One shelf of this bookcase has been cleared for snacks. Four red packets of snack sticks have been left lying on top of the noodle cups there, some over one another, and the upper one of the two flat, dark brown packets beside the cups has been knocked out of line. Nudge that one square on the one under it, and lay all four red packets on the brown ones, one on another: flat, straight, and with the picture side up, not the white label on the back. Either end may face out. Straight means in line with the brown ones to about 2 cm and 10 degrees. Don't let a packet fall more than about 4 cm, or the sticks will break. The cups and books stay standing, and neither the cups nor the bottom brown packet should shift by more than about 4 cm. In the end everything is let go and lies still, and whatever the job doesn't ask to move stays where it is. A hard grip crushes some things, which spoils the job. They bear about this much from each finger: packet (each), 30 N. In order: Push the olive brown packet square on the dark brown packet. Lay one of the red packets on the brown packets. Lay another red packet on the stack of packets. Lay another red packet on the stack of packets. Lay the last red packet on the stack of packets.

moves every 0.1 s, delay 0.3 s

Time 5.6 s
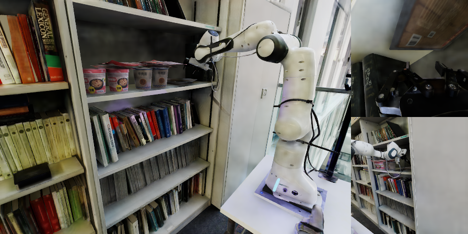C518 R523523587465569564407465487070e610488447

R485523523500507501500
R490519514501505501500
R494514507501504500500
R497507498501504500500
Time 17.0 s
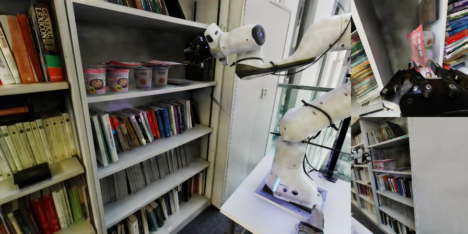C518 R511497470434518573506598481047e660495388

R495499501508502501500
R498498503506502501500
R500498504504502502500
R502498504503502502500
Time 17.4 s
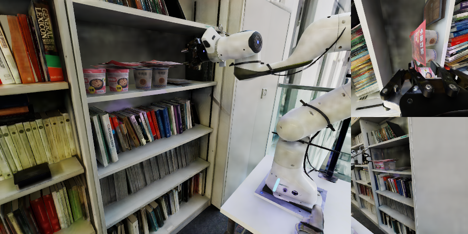C518 R508498469434513574507599489047e655495383

R502498504502502502500
R502499503502502502500
R502499503
R502499502
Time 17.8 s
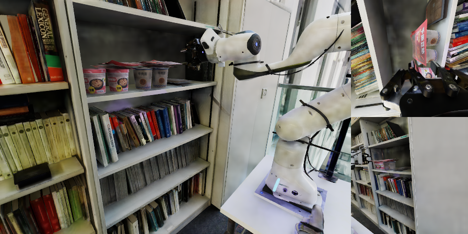C518 R508497469434511574507599492047e654496382

R502499501
R502498500
R501499499
hold
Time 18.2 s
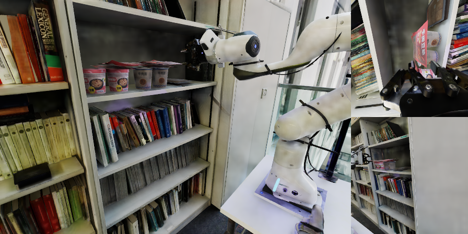C518 R508497470435509575506600493047e652496380

hold
hold
hold
hold
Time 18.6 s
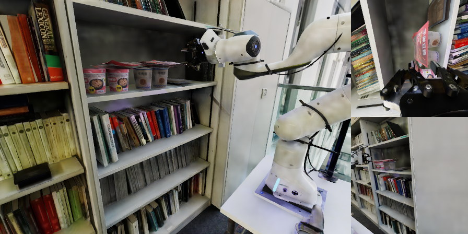C518 R508497470435508575505600494047e652497379

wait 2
R499508504501502501500
R498514507503505502500
R495523516505509503500
R493528523506513504500
R489521529506511504500
R485511532504508503500
R481500532503505503500
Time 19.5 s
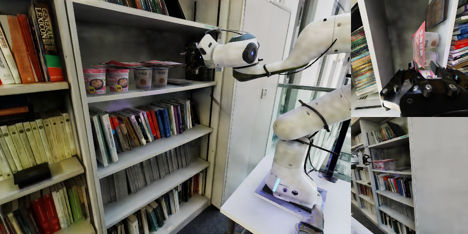C518 R507502472438506578504600496047e648497377

R477494533501503502500
R475493530
R475494528
R477495524
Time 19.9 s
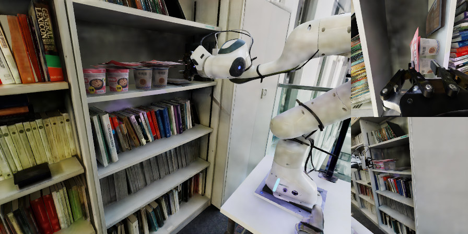C518 R505508480444501583501600500047e638497375

R480495520
R484495513501500501478
R489495508501500501478
R492494504502500501481
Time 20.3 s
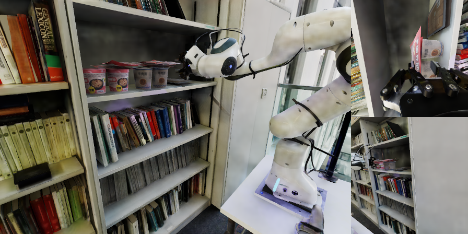C518 R500507487445502583501600499047e632492381

R494494503502501501491
R495495502
R496496502
R496497502
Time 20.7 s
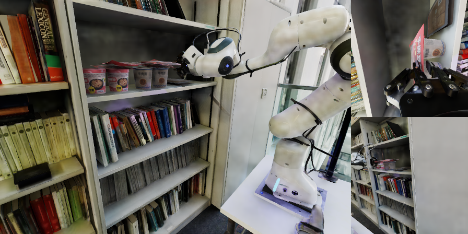C518 R498507489444502583501600499025e630490384

R497498502
R499498502
hold
hold
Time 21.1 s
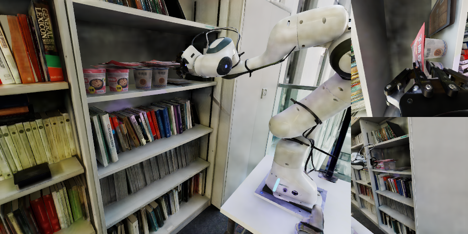C518 R497506489445500583501600500025e630490384

R501494500
R501488500
R501478500500500500489
R502471500500500500489
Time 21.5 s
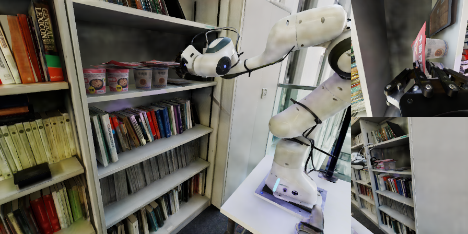C518 R497506490445500583500600500025e629490385

R502468500499500499492
R502469499
R502478498
R502487497499498498500
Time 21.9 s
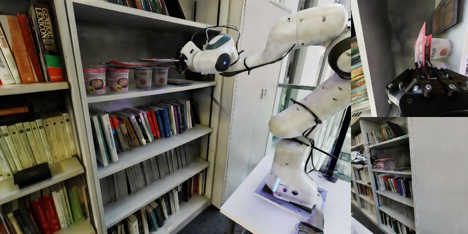C518 R496500490445498584498600501015e630490385

R502494497499498498500
R502497496499498498500
R502497496499498497500
R502497496499498497500
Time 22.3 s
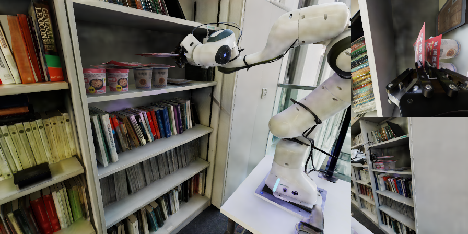C518 R496494491446498584498600501015e630490385

R502497497
R502497497
R502499497
R501500498
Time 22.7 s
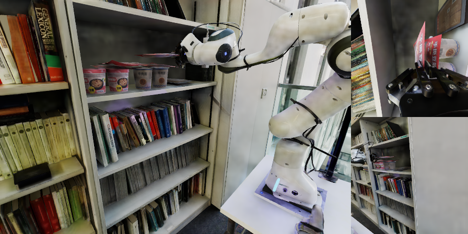C518 R496494490445500583500600500015e630489386

hold
hold
R502501500
R502501500
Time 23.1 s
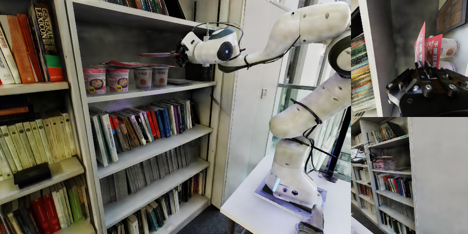C518 R496493490444500583501600500015e631489386

R502501501
R502502501
R502502501
R502502501
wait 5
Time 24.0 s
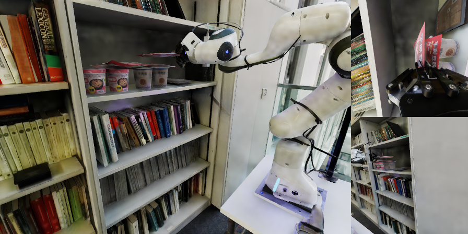C518 R497494490444500583501600500015e631489386

hold
R506497513500502501500
R513493526
R512494525
R514496531500502500500
R513498535500502500500
R514500539500502500500
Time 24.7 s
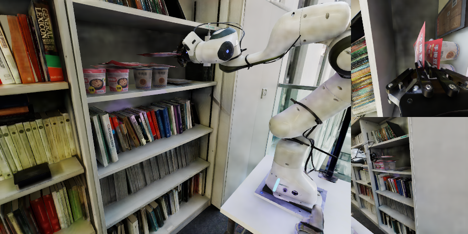C518 R499492493446500584500600500015e631489386

R514501544500502500500
R514501545499502501500
R512500546499502501500
R511500546
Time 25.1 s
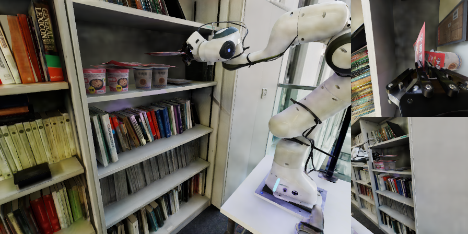C518 R506491503450500586501600500015e631489387

R510502547500501501500
R509504547
R507513544500501501500
R505520541
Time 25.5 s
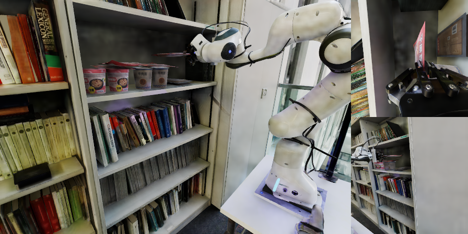C518 R514492515454500589501600500015e630487392

R503525537500500501500
R498532528
R493538518
R490543510
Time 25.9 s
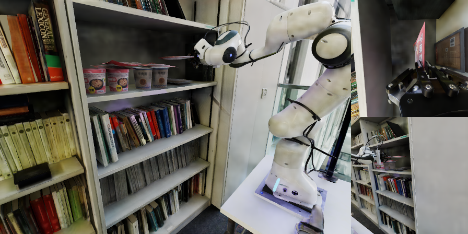C518 R521497527456501590501600499015e629485398

R489547504
R490546501501498502500
R491536500502498502500
R492530500502498502500
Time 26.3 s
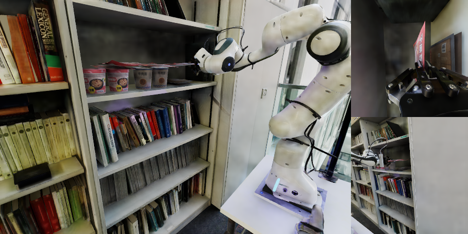C518 R522509533457502590502600499015e629483403

R492525500502498502500
R491519500502498502500
R491517500502498502500
R491515500503498502500
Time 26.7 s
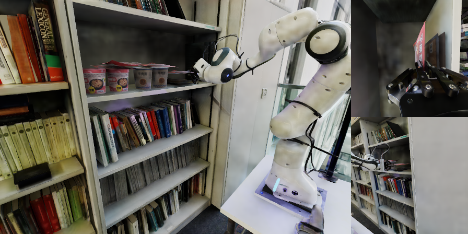C518 R522521533457503590502600498015e628483406

R491514500503498502500
R490512500502498502500
R490511499502497502500
R489509499502497502500
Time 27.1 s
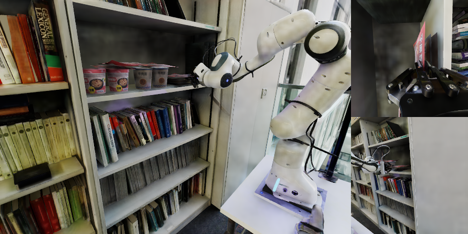C518 R522526534457503590502600498015e628482407

R489510499502497502500
R489511499502497502500
R490510499502497502500
R490508499502498502500
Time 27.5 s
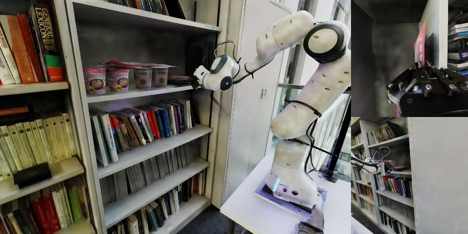C518 R522529534457502590502600498015e627482408

R490506499501498502500
R489505499501497501500
R490504499501497501500
R490504499501497501500
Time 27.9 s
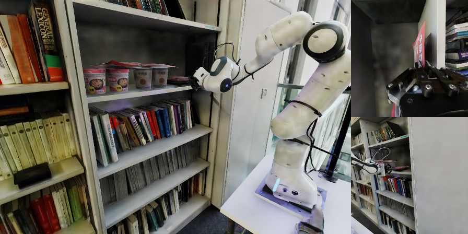C518 R522530534457501590501600499015e627482408

R491504499
R493502500
R496501500
R498499501
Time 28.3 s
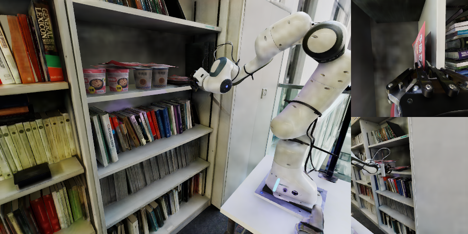C518 R521531533456501590501600499015e627482409

R499498501
R500498501
R500498501
R500498501
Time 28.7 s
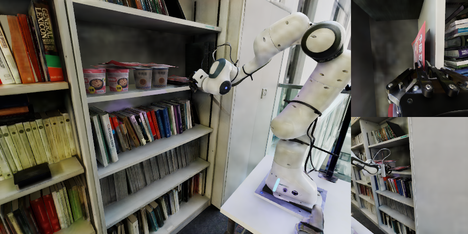C518 R520532533455500589500600500015e627482410

R499498501
R499498501
R499498500
hold
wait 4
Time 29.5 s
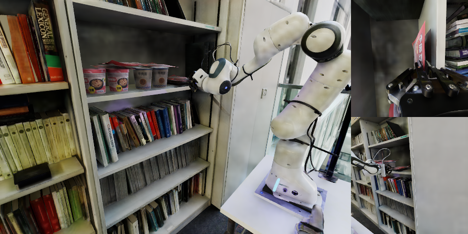C518 R520531533455500589500600500015e627482410

R500503500500500500527
R500504500500500500527
R505504495500500500524
R511504489500500500515
R524504481500500500506
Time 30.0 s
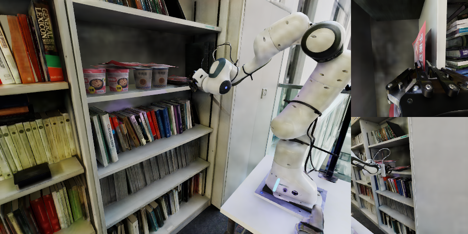C518 R520531533455500589500600500022e627482410

R537503474
R540502473
R545501477
R546501481
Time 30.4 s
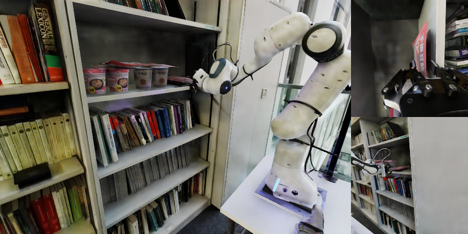C518 R521532532454500589500600500042e628482409

R538503488500501500480
R530504493500501500480
R516504496499500500467
R506506499499500500477
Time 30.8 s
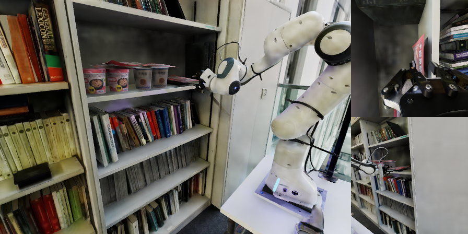C518 R530531529455500589500600500040e633484402

R496506505499500500487
R487506511
R478506520
R471505528
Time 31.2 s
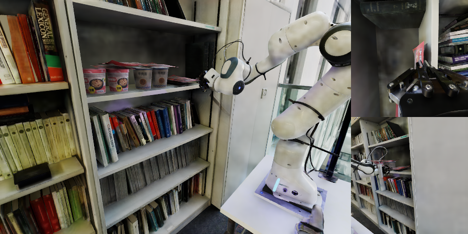C518 R534530529455499589500600501007e635484400

R468506530
R468507530
R474507524
R480506517
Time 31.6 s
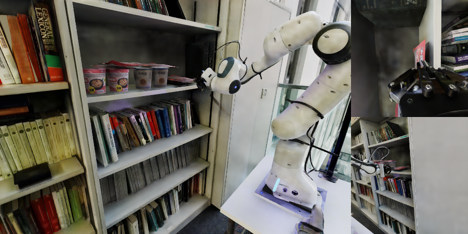C518 R530530533455499589499600500005e632483405

R488504509
R493503504
R501501491
R508501481
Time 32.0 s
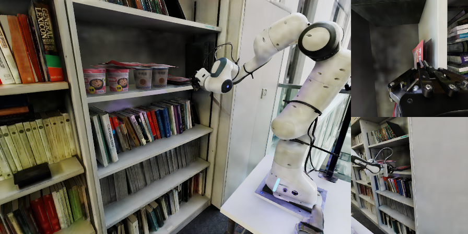C518 R523531540455500589498600499005e627482414

R515498468
R523495457
R525495458501502498494
R518491455501504499514
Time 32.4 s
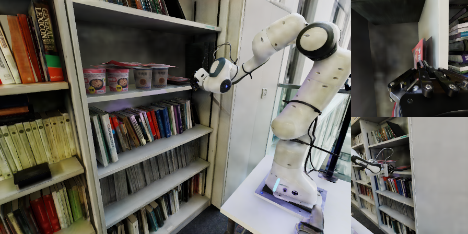C518 R522531540454501589498600499005e627482414

R509488453500504499500
R502488452500504498500
R496487453500504497536
R494487455500504497528e517509471
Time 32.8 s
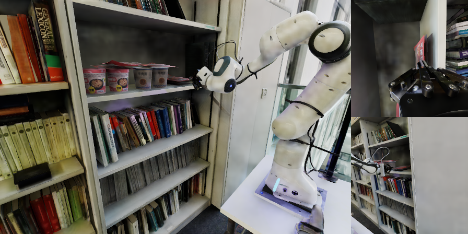C518 R524528530454499589498600500007e631483406

R493488458500503497526e515509476
R491488459500503497517
R489488461500504498507
R488487463501504498500
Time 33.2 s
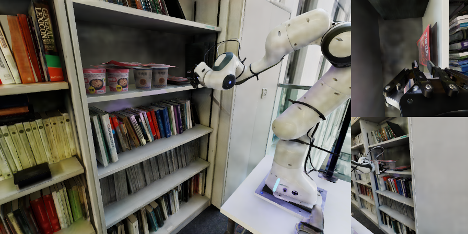C518 R519522517456499590498600500035e635485399

R485484464501505498500
R484483466501505498500
R484484468501505498500
R483485468501505497500
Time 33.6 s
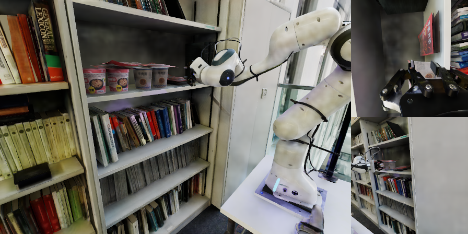C518 R513517505456500590498600499048e637486394

R483485468501505497500
R482486469500505497500
R482487470500504497500
R483490474499504497500
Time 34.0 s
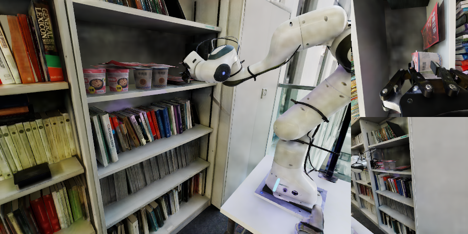C518 R506510495457499590497600500048e637487392

R484494478499505497500
R487498484499505497500
R489501487498505496500
R492503491498504496500
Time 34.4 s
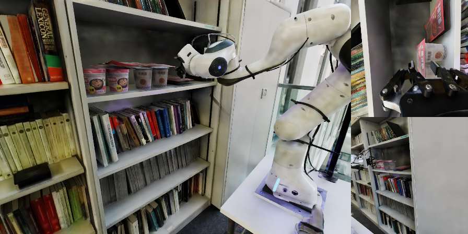C518 R499504484458498590497600501048e637487392

R494503493498504496500
R496504494499504496500
R497505495499504496500
R498506495498504496500
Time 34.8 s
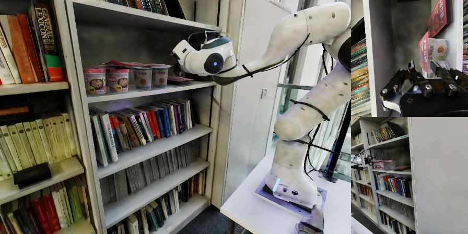C518 R495501479458497591497600501048e635487393

R498506495498504497500
R499506495498504497500
R500507497498504496500
R502508499498504496500
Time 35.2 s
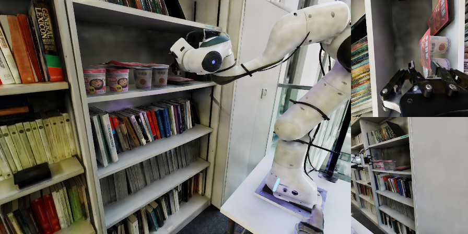C518 R493499477458497591497600501048e635486393

R503509501499504496500
R504510502499504496500
R504510502499504496500
R504509502499504496500
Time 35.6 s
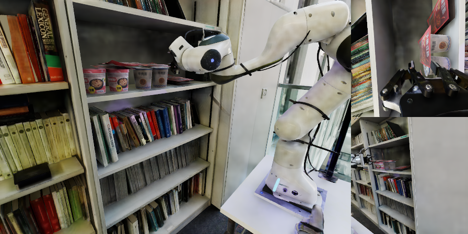C518 R492499476458498591497600501048e634486394

R503508501499504497500
R502505501499503498500
R501502501
hold
